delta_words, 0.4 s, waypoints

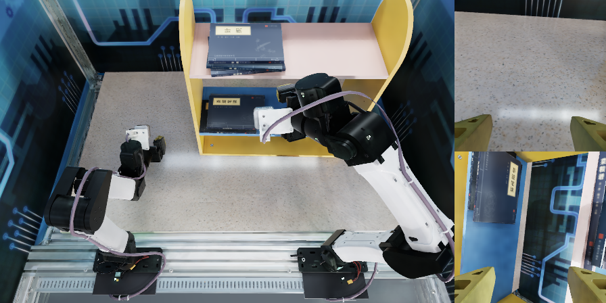R 124 553 442, -31 57 76, -12 -82 56, 54. L -276 864 552, 4 37 93, 100 -6 -1, 59. Camera 945, -1 86 50, 100 1 0

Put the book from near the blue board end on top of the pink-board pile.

R right 62 down 10 away 2 tipaway 4 cw 7 open 1 L right 0 tipaway 0 open 1
